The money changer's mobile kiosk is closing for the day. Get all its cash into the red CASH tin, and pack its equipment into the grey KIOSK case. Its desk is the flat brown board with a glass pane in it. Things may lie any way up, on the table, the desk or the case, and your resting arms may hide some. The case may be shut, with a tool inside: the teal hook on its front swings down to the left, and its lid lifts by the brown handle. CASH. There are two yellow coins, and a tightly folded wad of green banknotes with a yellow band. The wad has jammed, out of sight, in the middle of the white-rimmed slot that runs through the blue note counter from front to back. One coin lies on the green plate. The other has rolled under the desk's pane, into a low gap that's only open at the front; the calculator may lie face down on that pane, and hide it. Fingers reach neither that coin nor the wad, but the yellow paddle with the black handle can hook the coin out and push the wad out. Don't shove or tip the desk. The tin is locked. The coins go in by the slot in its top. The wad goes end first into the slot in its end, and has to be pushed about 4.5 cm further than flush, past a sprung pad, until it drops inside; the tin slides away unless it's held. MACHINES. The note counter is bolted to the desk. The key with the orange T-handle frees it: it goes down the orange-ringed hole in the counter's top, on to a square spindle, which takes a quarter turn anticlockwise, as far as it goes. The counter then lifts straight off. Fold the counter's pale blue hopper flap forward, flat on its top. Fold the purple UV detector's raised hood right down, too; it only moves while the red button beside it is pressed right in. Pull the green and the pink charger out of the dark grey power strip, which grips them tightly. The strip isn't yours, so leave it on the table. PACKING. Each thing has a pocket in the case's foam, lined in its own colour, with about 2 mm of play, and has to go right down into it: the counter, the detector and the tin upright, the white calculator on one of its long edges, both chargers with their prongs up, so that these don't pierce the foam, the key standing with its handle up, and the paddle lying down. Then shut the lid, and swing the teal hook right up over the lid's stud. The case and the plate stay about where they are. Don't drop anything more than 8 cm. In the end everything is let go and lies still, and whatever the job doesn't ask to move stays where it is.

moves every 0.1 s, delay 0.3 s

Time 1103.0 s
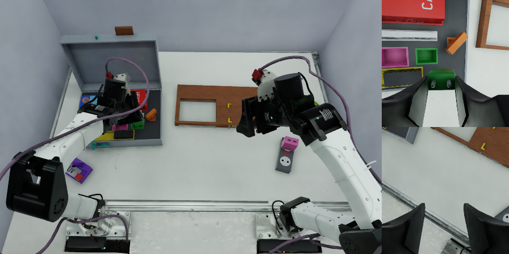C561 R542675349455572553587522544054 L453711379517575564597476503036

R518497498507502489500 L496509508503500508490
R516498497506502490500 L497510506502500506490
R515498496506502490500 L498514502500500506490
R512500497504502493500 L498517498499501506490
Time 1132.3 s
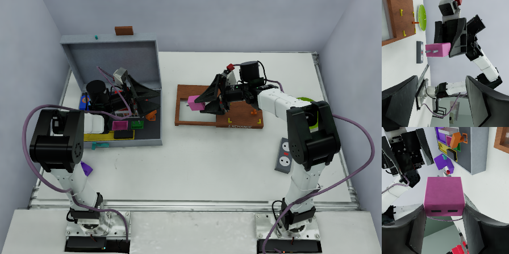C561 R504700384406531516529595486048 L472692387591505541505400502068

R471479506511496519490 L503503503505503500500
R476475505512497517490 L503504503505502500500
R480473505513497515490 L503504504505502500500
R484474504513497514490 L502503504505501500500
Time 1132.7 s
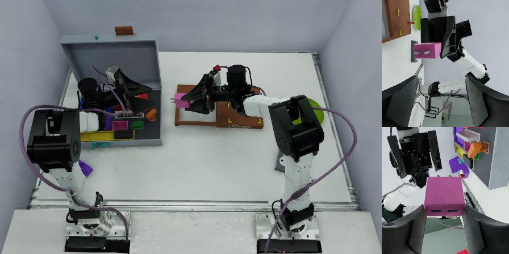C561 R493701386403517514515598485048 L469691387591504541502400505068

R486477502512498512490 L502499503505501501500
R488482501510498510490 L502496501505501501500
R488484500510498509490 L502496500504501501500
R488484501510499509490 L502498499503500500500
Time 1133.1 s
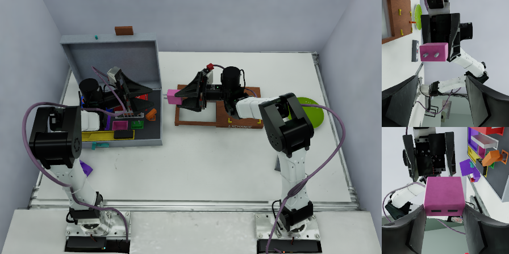C561 R488698389401507514505599489048 L469693388592504540502400505068

R489485501510499508490
R493487500509500507490
R495487500509500506490 L500502499
R497488500509500505490 L499503499
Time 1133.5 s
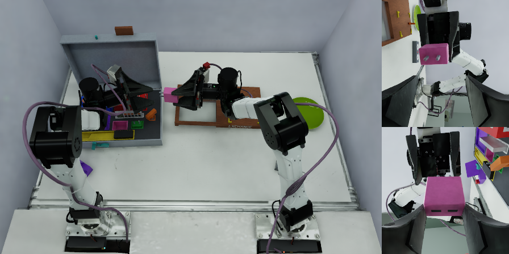C561 R485697389401502513501600490048 L470691389592502539502400500068

R498489500509500504490 L499503499
R498490500508500504490 L500503499
R498491499508500504490 L499503499
R498492499508500504490 L499502500
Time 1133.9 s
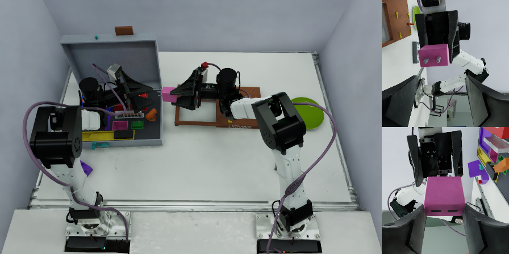C561 R485696389401500512499600491048 L470691389592502539502400499068

R498493499507500503490 L499502500
R499494499505500502490
R500495500503500501490
R500498501
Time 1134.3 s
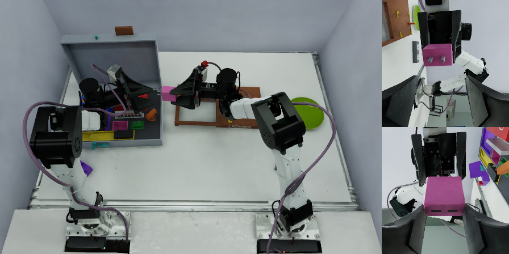C561 R484695389401498512497600495048 L470692388592502539502400500068

hold
hold
hold
hold
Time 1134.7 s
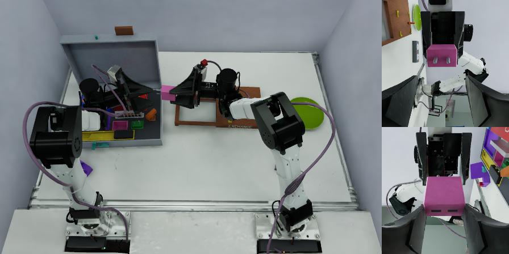C561 R484694389401496511496600498048 L470692388592502539502400501068

L503499502500501501500
L507499504
L511499506500502501500
L515498509501502501500
L517498511
L516500512
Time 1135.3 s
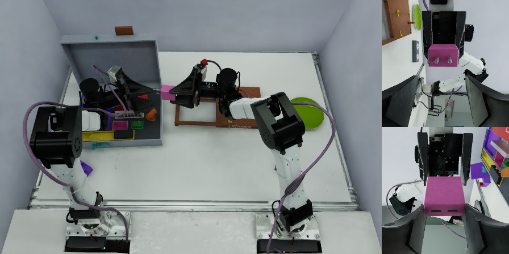C561 R484694389401496511496600498048 L471692388592503539502400502068

L512500510
L510499509
L509499509
L510498509
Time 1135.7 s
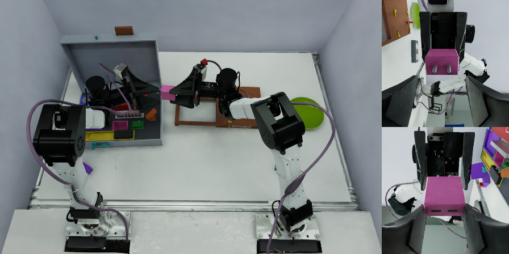C561 R484694389401496511496600498048 L475692389593503537502400501068

L509499509
L509499509
L509499509
L509498508
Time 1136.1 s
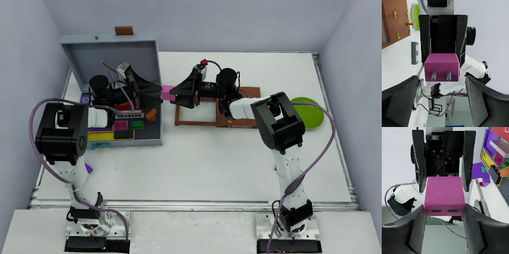C561 R484694389401497512496600498048 L478692390593503537503400501068

L507498507
L505498506
L503498505
L503498505
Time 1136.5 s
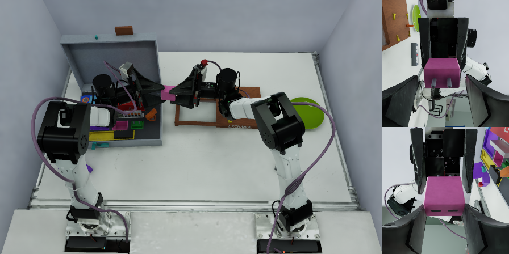C561 R484694389401497512496600498048 L479692391593503537503400501068

L503498505501501501468
L503498504501501501468
L503499504501501500476
L502499502501500500489
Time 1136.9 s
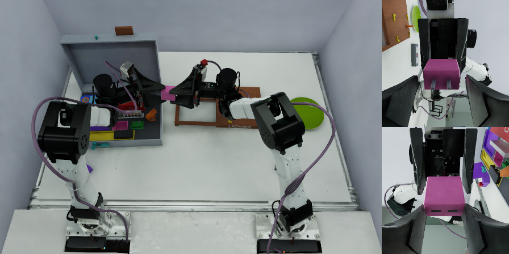C561 R484694389401497512496600498048 L480692392593503538503400501060

L502499501501500500488
R500500498 L502499500501500500488
R500500498
hold
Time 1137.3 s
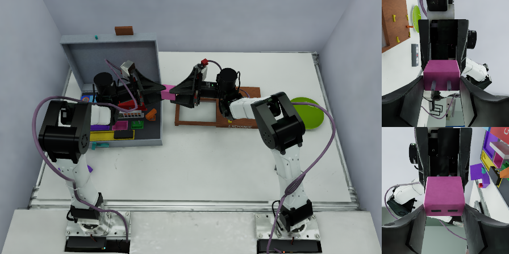C561 R484694389401496512496600498048 L480692393593503537503400501048

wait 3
R500500499500500500520
R499500499500500500520
R499500499500500500517
L496499501
L493499501
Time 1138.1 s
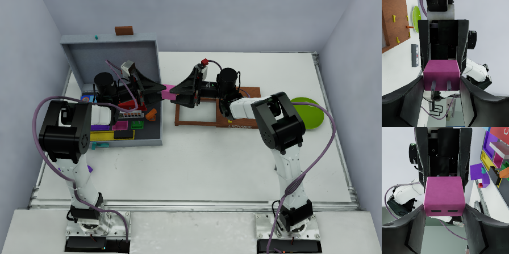C561 R484694390401496512496600498065 L481692393593503537503400501048

L494498501
L495498501
R504500500 L496498501
R507501500 L497499500
R515501499
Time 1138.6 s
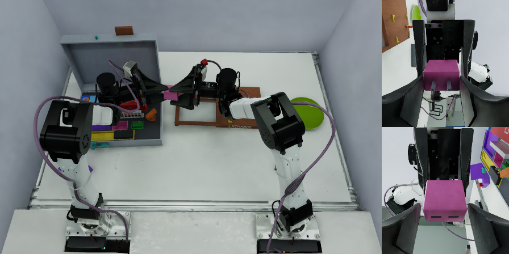C561 R484694389401496512496600498066 L481692393593503537503400501048

R522501499 L500499498
R532499495502501497500 L501499498
R540493494506502494500
R544490489510503488500 L494498498500500505490
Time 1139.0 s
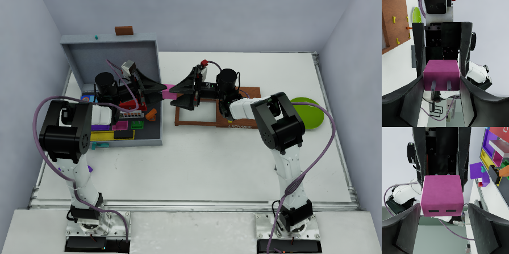C561 R485696388401498511497600496066 L481692393593503538503400500048

R542490485512503483500 L488498497499499510490
R538494481513503480500 L480497495499498517490
R537502478512502477500 L476493492499498522490
R538511479510503475500 L475495489499499525490
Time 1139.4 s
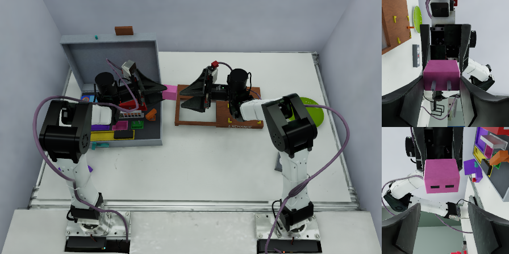C561 R496693386401505515505600503067 L480694393593506537506400500048

R540518479508505473500 L474504486496499527490
R541519479508506473500 L473514483493498529490
R542518477508506473500 L472518480491497530490
R543517477508506473500 L471516478491498530490
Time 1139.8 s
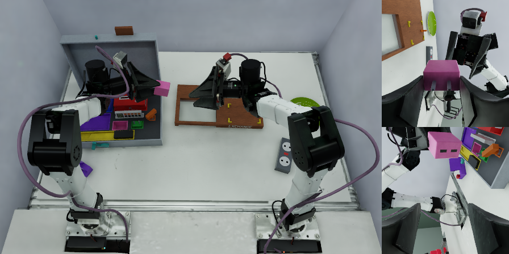C561 R505687380404521519524595519067 L473687394589520541525404492048

R543516477508506473500 L470511476492498530490
R544516478508506473500 L469508476493498530490
R544515478508505473500 L469507475493498530490
R544514478508505473500 L469506475494498529490
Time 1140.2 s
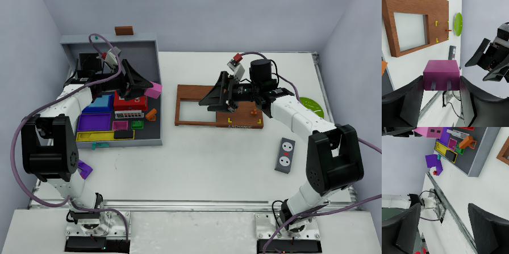C561 R515687373412539528546584528067 L465689394579544543550413496048

R544514478508506473500 L469504476494498529490
R544513477509506473500 L468503476495498529490
R545512478509506473500 L467501477495498530490
R544511478509506473500 L467500477495498530490
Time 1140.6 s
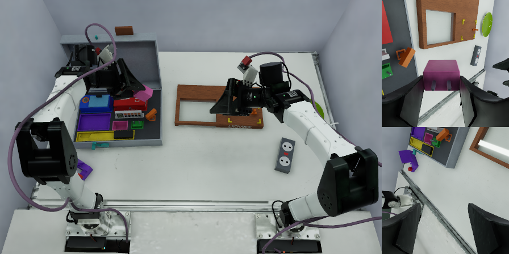C561 R525686367424554537565567535067 L457690391564563544571429498048

R544511479508506473500 L467499477495498530490
R543512478508506473500 L468509477496498529490
R542511478508506473500 L470518477496499528490
R539511480507506475500 L474531478496499525490
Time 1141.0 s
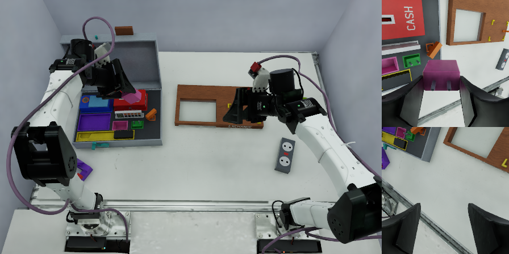C561 R536685361441563550581545538067 L447691390544577546587450501048

R537510483506506477500 L477543479495499522490
R533510486505505479500 L481547483496499519490
R529511488503505481500 L483542489499499517490
R525510490503504484500 L486533494501500514490
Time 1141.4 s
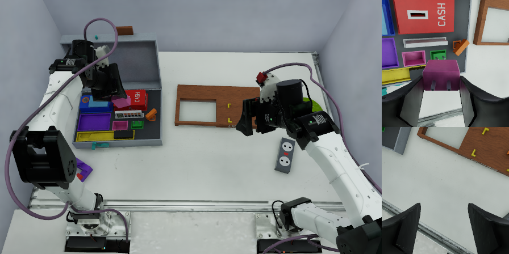C561 R546684355457568560590522539067 L440697386525586544595470503048

R522510491502504486500 L488526496502500512490
R519509493501504489500 L491520497502500510490
R514508496499503492500 L494518496502500508490
R509508498498502494500 L496516495501500507490
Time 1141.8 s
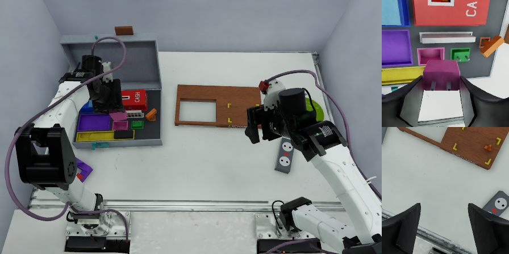C561 R552684351468569565592507537067 L436710384514589542598482504048

R506509499498502496500 L498515494500500505490
R504508499498502497500 L498513494499500504490
R504508499498502497500 L499511494499500504490
R503507500498501498500 L499512492498500504490
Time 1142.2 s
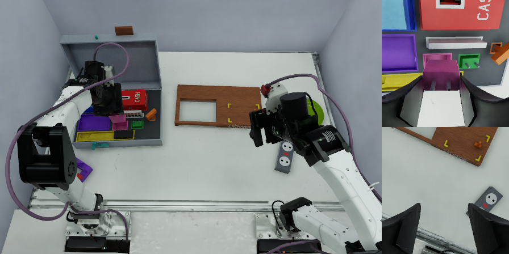C561 R554684350473570566593502536067 L434714384511589545599486504048

R503507500498501498500 L500515491497500503490
R502505500 L500517490497501503490
R502503500 L500515490496501503490
L500513490496501503490
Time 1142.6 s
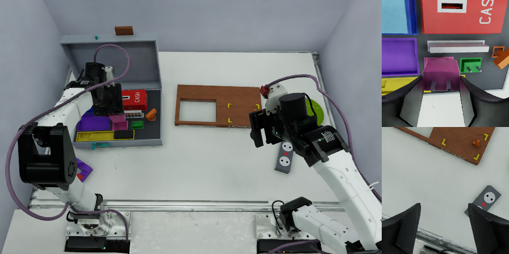C561 R555685350474571566593501536067 L434715385510588546599487504048

L500511490496500503490
L500511490496500503490
L500511490496500503490
L500511489496500503490
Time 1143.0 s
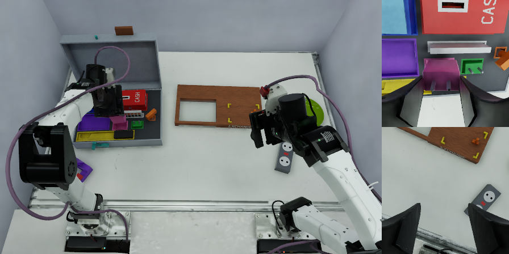C561 R555685350475571566594500535067 L434717385510588547599487504048

L500510490496500502490
L500506493497500502490
L499502497
L499501497
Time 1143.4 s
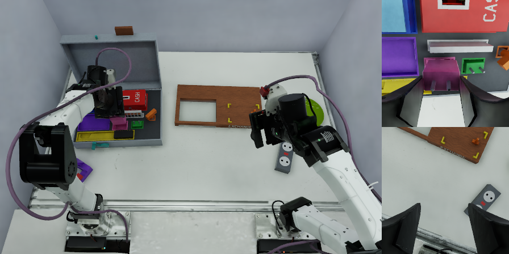C561 R555685350475571566593500536067 L434719384509589545599488503048

L500501497
L500501497
L500501497
L500501497
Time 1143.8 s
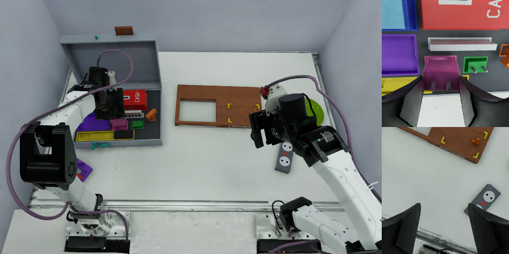C561 R555685350475571566593500536067 L434719384508589545599490504048

L500501498
hold
hold
hold
hold
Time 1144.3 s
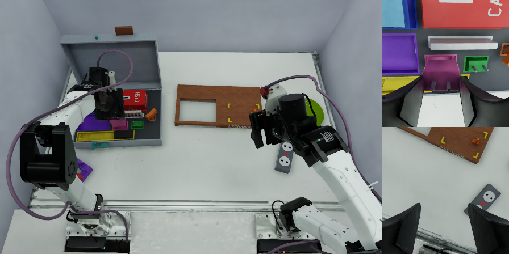C561 R555685350475571566593500536067 L434719383507590544599490504048

hold
L501502501498500499490
L502505501497501500490
L501506501497501500490
L501503503
L501499505
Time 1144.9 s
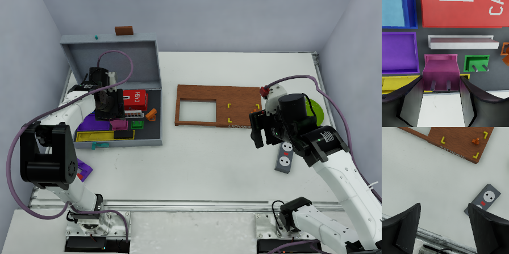C561 R555685350475571566593500536067 L434721382507591542599490504048

L501501505
L501501505
L501502505
L499502506
L498502507
L496501508
L495501509
L495501510
L494501511
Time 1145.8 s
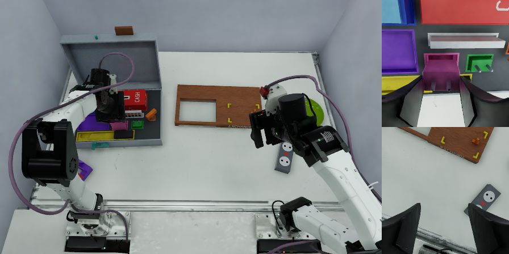C561 R555685350475571566593500536067 L434722382507591540599490504048

L494502510
L494503509
L497502507503499500490
L498501504504499502490
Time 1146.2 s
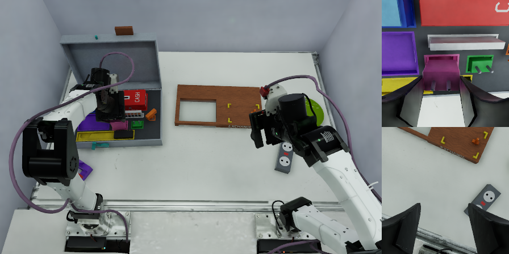C561 R555685350475571566593500536067 L434723383507591540600491503048

L499501503506499504490
L501501501507499505490
L500499500508499506490
L500496499508498506490
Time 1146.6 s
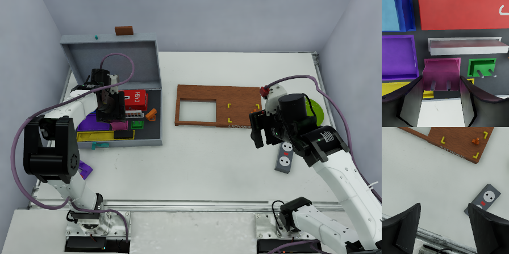C561 R555685350475571566593500536067 L434725383508591540600491502048

L500494499507498505490
L500494499505498504490
L499494500504498502490
L499494500503498501490
